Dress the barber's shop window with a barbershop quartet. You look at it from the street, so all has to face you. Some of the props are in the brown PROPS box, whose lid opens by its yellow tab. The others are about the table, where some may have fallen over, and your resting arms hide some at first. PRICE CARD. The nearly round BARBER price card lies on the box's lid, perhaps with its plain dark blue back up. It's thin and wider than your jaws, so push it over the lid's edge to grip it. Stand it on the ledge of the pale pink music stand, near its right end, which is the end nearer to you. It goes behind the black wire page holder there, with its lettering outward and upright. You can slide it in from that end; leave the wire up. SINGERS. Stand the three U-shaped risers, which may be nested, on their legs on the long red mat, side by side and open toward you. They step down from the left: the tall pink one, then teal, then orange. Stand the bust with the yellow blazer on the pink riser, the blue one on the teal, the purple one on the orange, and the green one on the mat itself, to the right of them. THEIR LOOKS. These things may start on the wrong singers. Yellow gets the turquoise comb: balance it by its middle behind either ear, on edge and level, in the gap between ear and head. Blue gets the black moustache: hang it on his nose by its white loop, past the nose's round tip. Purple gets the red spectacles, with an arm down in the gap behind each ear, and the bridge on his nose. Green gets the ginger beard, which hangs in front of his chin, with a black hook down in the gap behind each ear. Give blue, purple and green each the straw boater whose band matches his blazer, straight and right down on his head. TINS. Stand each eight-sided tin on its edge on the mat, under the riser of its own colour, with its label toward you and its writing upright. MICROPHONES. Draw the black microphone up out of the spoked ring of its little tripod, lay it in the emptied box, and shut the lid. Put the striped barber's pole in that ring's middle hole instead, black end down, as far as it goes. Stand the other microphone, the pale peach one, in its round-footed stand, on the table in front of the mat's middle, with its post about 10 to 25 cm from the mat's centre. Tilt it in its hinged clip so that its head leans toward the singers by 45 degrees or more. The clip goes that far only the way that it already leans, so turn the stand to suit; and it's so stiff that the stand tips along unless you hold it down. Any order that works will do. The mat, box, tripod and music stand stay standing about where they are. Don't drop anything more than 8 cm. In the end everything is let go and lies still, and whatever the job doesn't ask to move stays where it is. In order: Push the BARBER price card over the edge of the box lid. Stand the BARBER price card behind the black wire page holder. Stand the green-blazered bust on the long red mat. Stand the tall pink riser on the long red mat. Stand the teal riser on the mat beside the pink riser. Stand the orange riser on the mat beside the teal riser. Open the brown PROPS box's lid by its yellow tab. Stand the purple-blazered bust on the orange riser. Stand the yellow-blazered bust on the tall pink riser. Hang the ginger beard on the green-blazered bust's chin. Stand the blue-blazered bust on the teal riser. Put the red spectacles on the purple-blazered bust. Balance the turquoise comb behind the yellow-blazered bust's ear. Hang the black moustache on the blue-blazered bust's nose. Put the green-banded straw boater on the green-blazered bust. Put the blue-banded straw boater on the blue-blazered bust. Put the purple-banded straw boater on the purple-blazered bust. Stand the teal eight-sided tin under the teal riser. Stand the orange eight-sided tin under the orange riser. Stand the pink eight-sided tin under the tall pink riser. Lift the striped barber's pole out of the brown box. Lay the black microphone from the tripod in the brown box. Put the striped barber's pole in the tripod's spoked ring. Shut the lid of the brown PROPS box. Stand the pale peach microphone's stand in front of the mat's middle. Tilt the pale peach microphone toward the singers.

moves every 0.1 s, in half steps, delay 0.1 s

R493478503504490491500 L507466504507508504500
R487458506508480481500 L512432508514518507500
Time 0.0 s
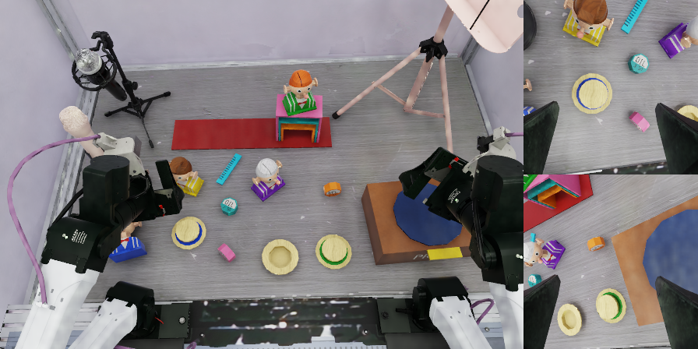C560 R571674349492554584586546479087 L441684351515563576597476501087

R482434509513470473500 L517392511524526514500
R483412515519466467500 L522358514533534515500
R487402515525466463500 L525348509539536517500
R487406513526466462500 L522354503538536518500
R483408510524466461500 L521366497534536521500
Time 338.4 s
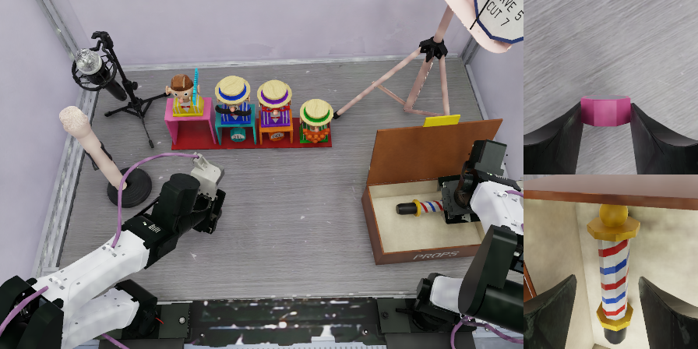C560 R602725362526590534507533406057 L463719361535565568589500454040

R499498504 L468476577500464500490
L468478584505462496490
R498504496 L469480593511460495490
R499504497 L473482590514462493490
R499502497 L475480599518460491490
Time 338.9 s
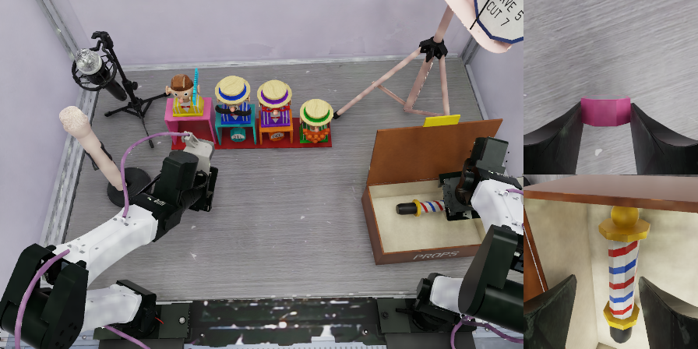C560 R602724363526590535508535406057 L456720373520568570596501472040

R499502497 L475474606522460488490
L478470605524462490490
L478470601524462490490
L481470589524466490490
L484470581523470491490
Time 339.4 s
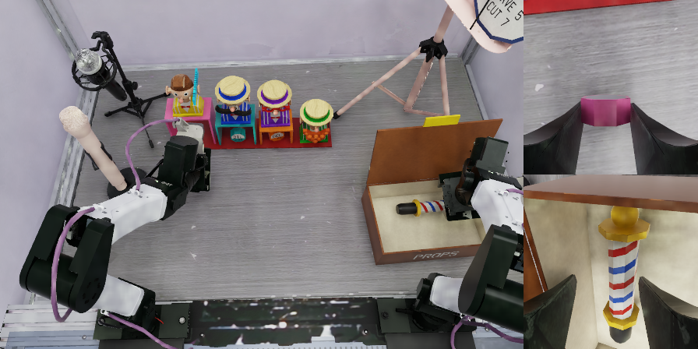C560 R602724363526590535508534406057 L451722387506565576600500492040

L484470574520472492490
L487470563519476493490
L489476548516480494490
L493484536512486496490
L494490527509488497490
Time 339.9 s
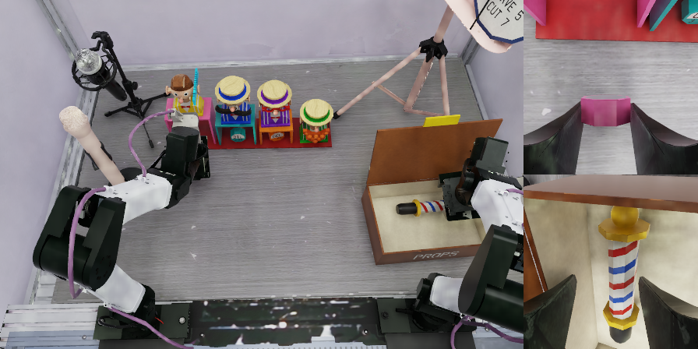C560 R602724363526590535508534406057 L449723394500562578600499502040

L495494526507490497490
L495492526507490497490
L495490526508490498490
L497484527509490497490
L498480525511490498490
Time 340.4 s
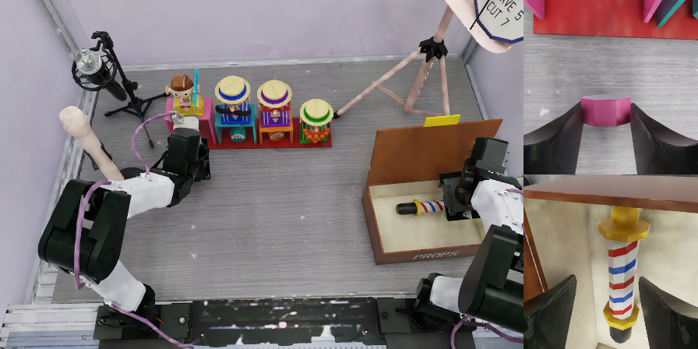C560 R602724363526590535508534406057 L449727394498564577600499503040

L498476525511490498490
L498474525511492498490
L498474525511492498490
L499476523511492498490
L498478521509492497490
